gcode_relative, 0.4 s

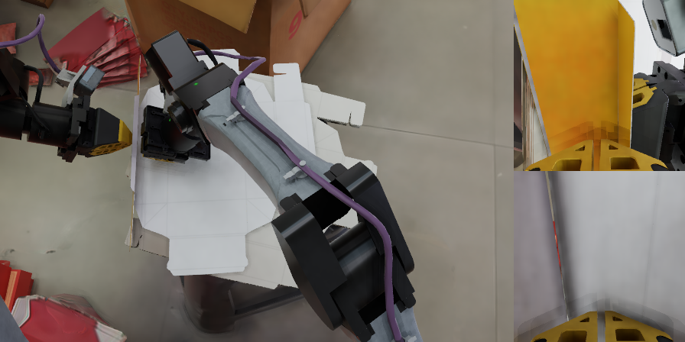R 383 195 11, -7 54 -84, 10 -83 -55, 0. L 389 238 44, 13 -84 -53, 6 -53 85, 0. Camera 118 7 700, 34 4 -94, 10 -99 0

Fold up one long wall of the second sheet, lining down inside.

T1 G91 G1 X7.2 Y-52.0 Z1.3 A-11.5 B-3.7 C0.1 S0.0
T2 G91 G1 X4.1 Y16.3 Z-23.6 A0.1 B-0.1 C-0.1 S0.0
